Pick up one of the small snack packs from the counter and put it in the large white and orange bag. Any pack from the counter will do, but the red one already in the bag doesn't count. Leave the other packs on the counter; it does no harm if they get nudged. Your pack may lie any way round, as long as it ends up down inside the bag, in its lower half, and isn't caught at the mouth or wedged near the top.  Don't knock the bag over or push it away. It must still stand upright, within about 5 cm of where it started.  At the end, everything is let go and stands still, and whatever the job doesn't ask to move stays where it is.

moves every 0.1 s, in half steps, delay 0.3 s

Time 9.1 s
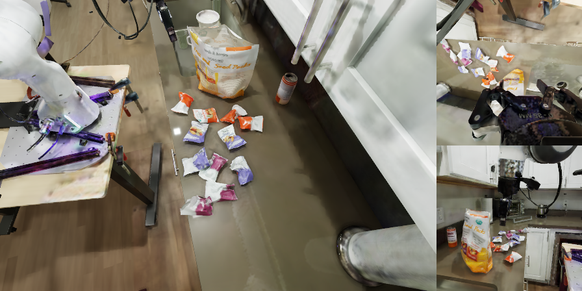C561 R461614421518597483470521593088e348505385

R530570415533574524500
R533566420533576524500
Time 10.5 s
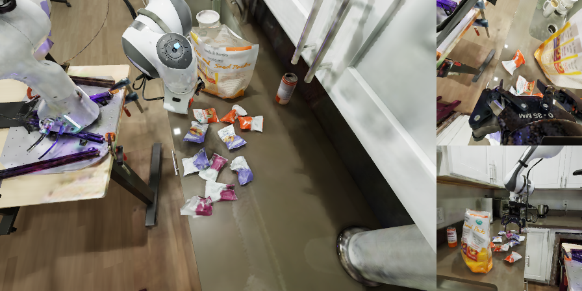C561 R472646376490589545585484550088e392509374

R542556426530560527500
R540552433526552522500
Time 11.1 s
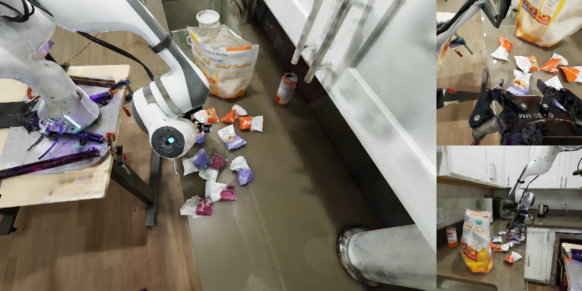C561 R478659359502577564600494503088e408520363

R511494500507506504500
R508490500506504503500
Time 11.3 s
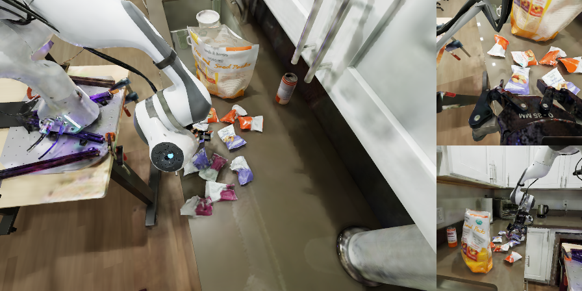C561 R480663355505574567600498494088e412523359

R507490501504504504500
R506490500504504504500
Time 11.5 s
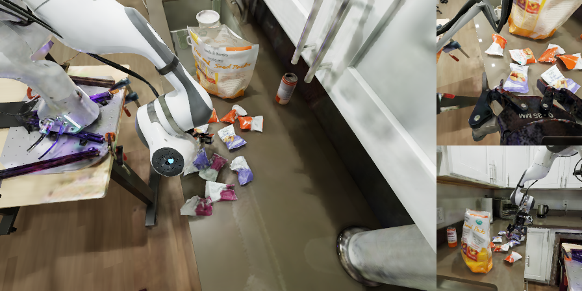C561 R480664354506573568600498493088e413525358

R503494500503504503500
hold
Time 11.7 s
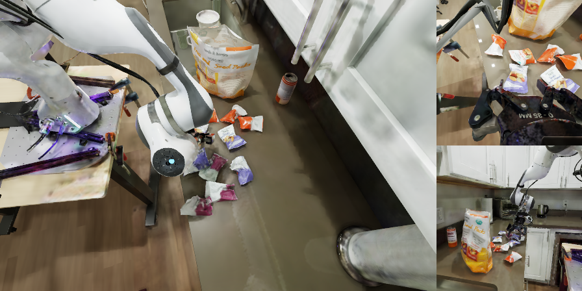C561 R481663354506573568600499492088e413525358

hold
hold
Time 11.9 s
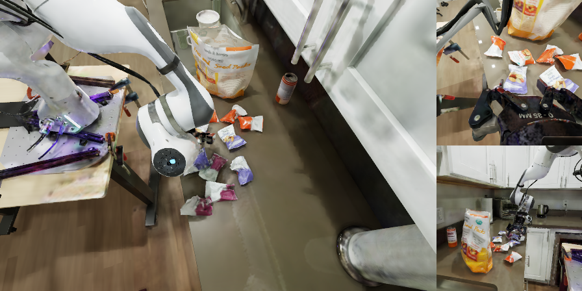C561 R482663355506573569600500491088e413525358

hold
hold
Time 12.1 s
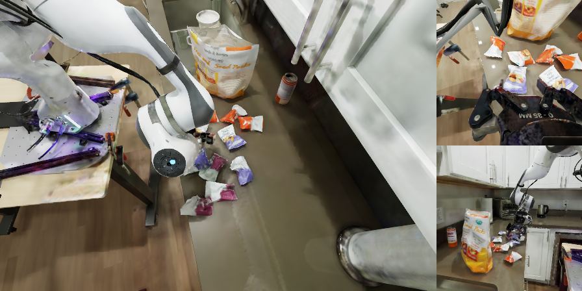C561 R482662355506572569600500491088e413525358

hold
R502496510500504500500
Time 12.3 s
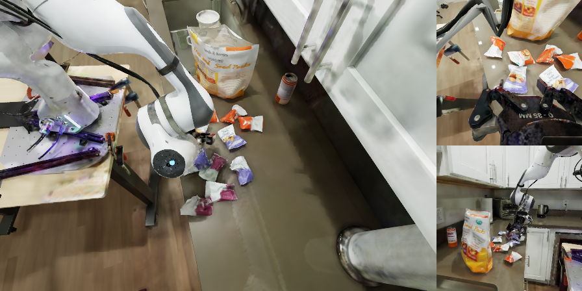C561 R481662354507572569600500490088e413525358

R503496520500508500500
R503510534500512500500
R501526548500514500500
R496544552497514500500
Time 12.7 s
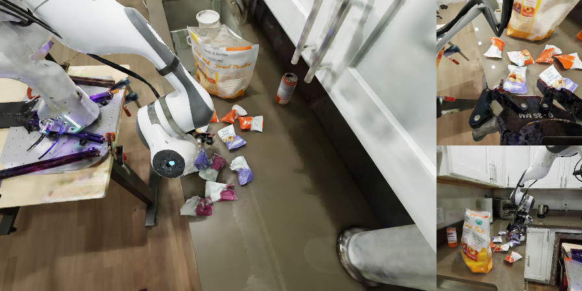C561 R482662354507572569599500490088e413525358

R493556550494514500500
R492552537493510501500
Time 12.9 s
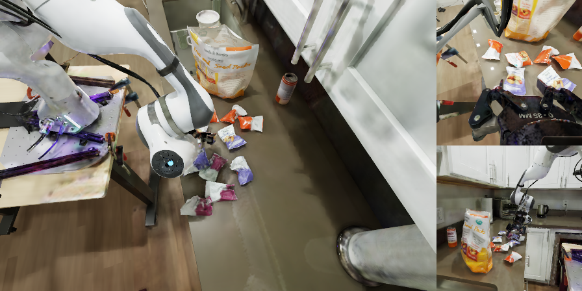C561 R483662356510570570599500486088e413525358

R490552527492508500492
R493548518491508497492
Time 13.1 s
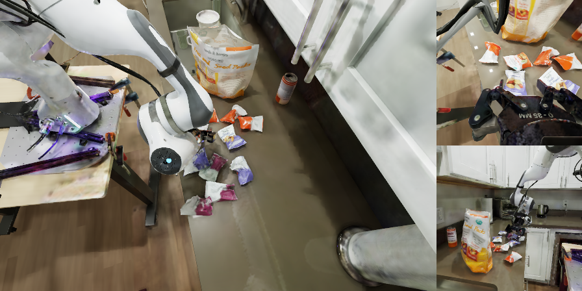C561 R484664359512570571598501482088e414525359

R492542514491506497494
R489536509491502497500
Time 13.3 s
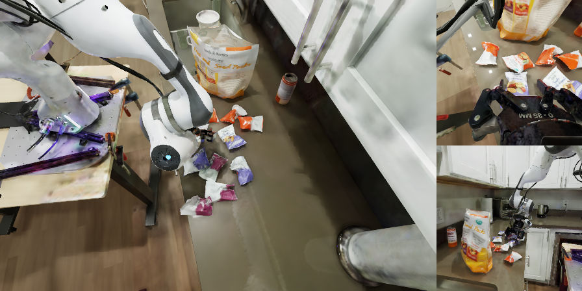C561 R484668363514570570598502478087e415526359

R489530506491500497500
R490526504493498496500
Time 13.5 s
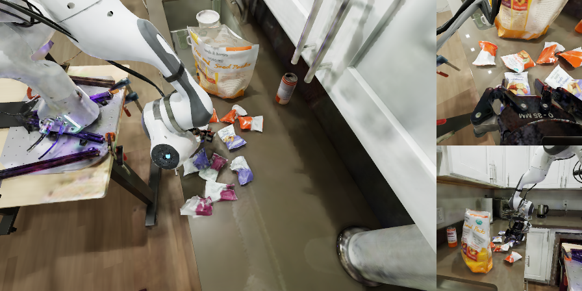C561 R484671364516570570597502475080e417528359

R492524503493496496500
R492526503493496496500
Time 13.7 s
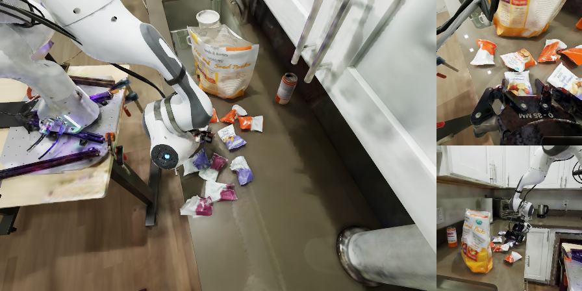C561 R484673365517570569596503473080e418528359

R492528503493496496500
R490532502491496497500
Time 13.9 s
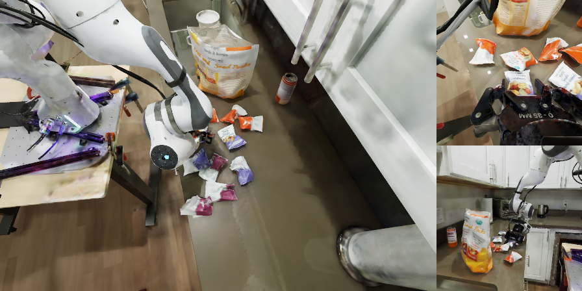C561 R484674365518570569596503473080e418529359

R490536502491496497500
R490536502491496497500
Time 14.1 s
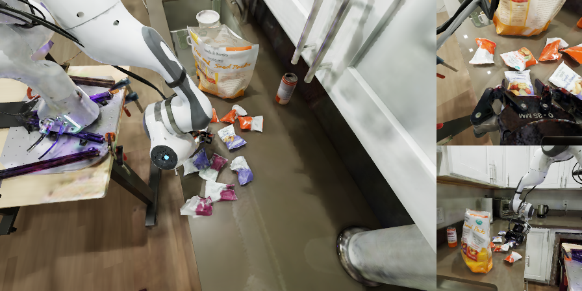C561 R484674365518570569596502473080e418529359

R490538502493496499500
R490538502492498500500
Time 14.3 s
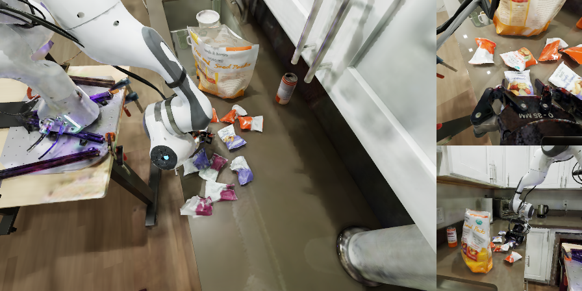C561 R484675365518570569596502473080e418529359

R489532500492498500460
R489526500492498500460
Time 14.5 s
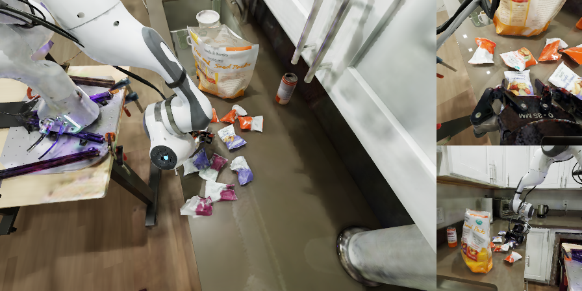C561 R484675365518570569596501473080e418529359

R486522503492496500460
R477526506492494503460
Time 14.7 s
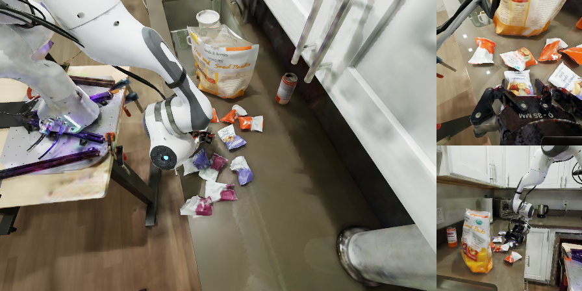C561 R484675365519570569596501473080e418529359

R472528509492494503460
R472530509492494503460
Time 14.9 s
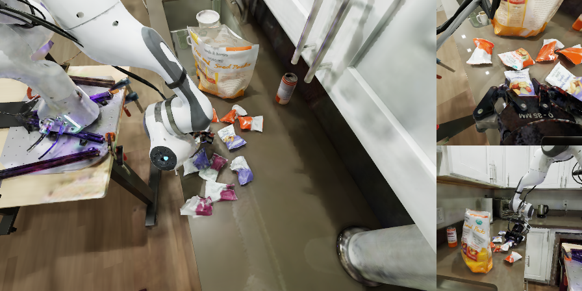C561 R486674364520569569596500472061e418529359

R472530509492494503460
R472532509492494503460
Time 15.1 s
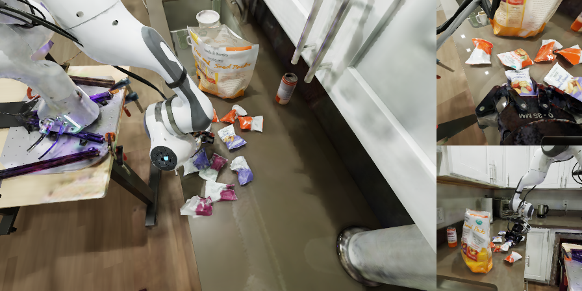C561 R486674364520569569596500472055e418529359

R500500500500500500490
hold
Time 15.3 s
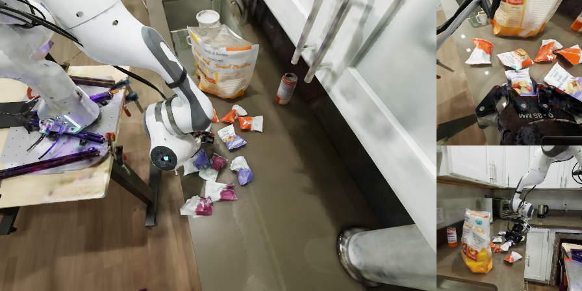C561 R486674364520569569596500472055e418529359

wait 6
R500478506496502499490
R500454508493502499490
R502410518483506497490
R500370525473510496490
R493336538460512495490
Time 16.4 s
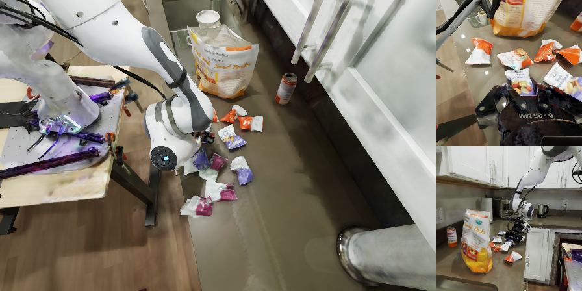C561 R487673364521569569596500472055e418529359

R482314550453512493490
R474306558449514492490
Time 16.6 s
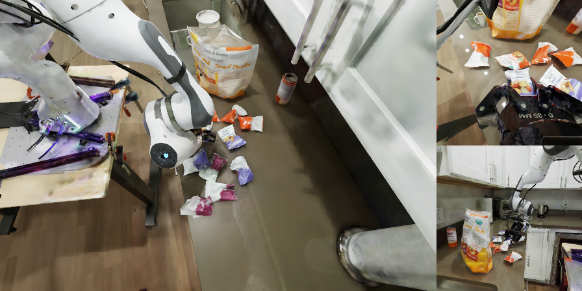C561 R489669364523570567595499470055e415526361

R467308560448516491490
R464314560445518491490
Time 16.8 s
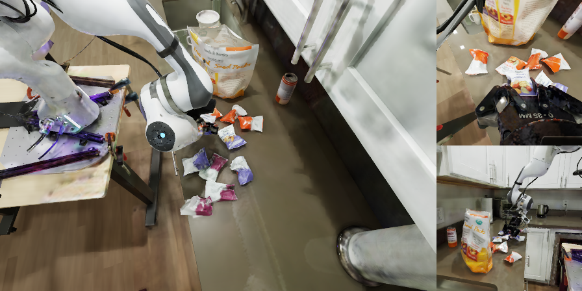C561 R492659365525575561594495467055e408519366

R467322560446518489490
R477330567446520486490
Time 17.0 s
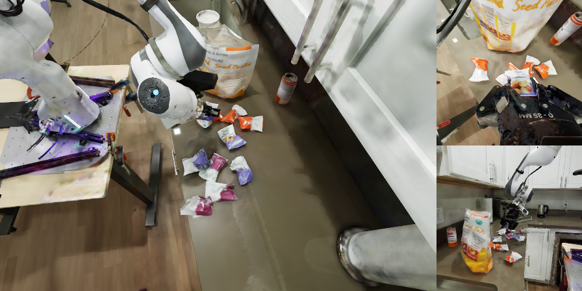C561 R493648368527580553593491465055e399513371

R485338572448520485490
R501356588448520485490
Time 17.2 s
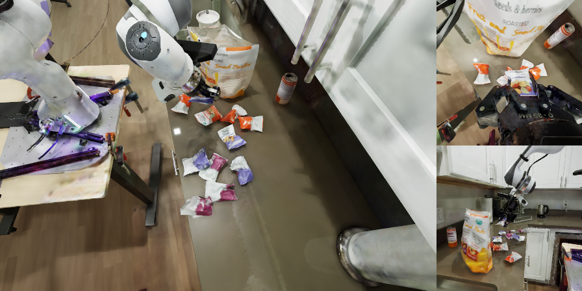C561 R493631374530587538591484463055e382506377

R512372596448518485490
R527400604452518486490
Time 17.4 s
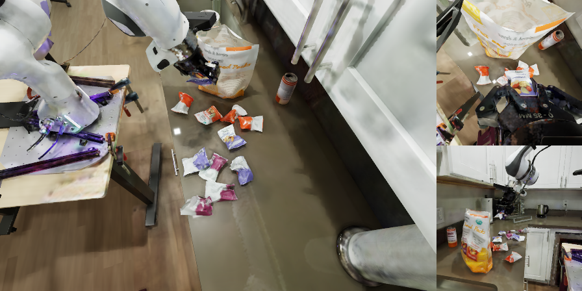C561 R493618380533591524589478461055e370504381

R541420613457516489490
R545442600466512492490
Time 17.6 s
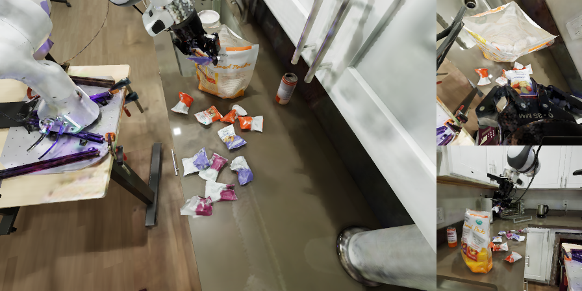C561 R494607388537592511587470461055e362504386

R548458589474510495490
R543472567483506497490
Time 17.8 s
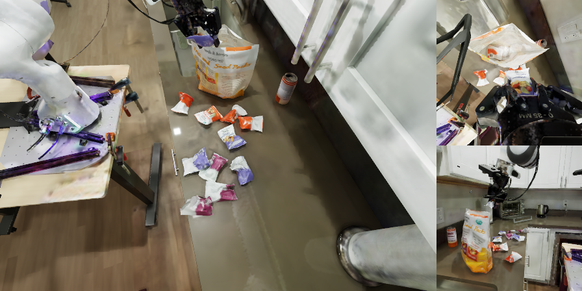C561 R496600397540592497584462461055e358504391

R540482550489504497490
R530490529493500499490
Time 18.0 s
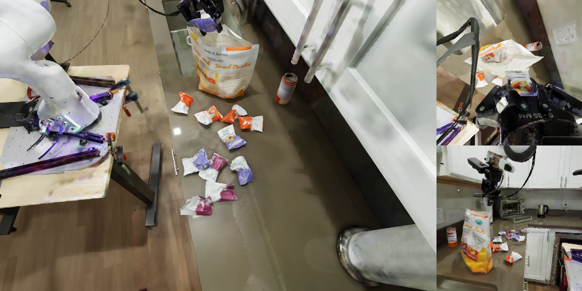C561 R498596405542590487582457462055e359505395

R520494517
R513494510
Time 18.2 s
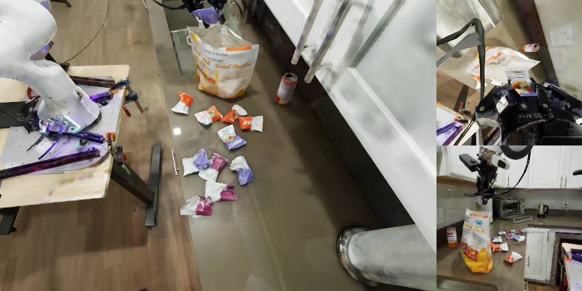C561 R500594410542589482580454462055e362505396

R509492508
R507492510
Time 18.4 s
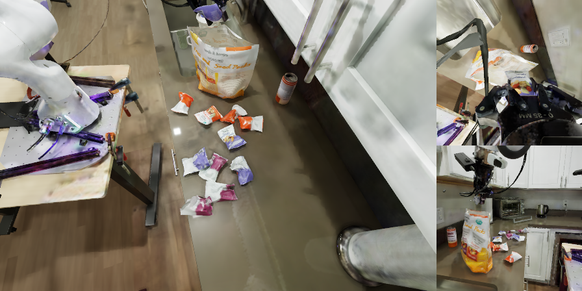C561 R502594412542589481580454462055e364505395

R504494510
R503496506
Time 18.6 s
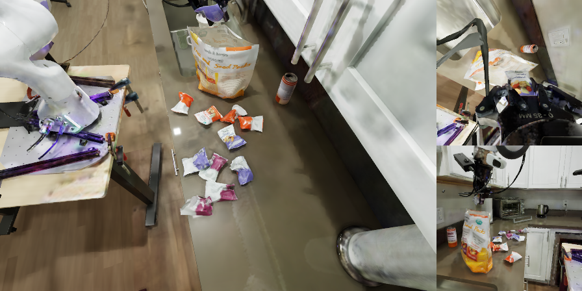C561 R503594412542589481580454462055e365505395

hold
hold
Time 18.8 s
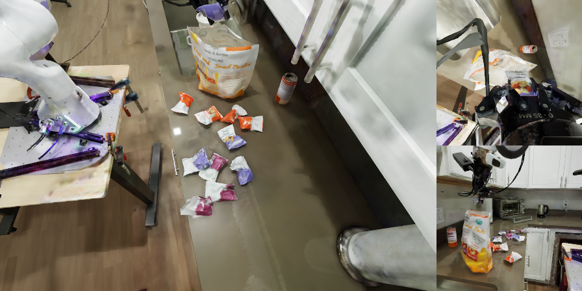C561 R503594412542589480580453462055e365505395

hold
hold
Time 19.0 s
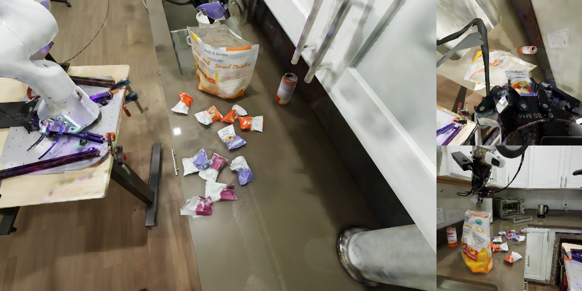C561 R503593413543588480580453463055e365505395

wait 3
R487508510503498506490
R478514520506498508490
R479542521506496511490
R482566521507496513490
R487588516507496510490
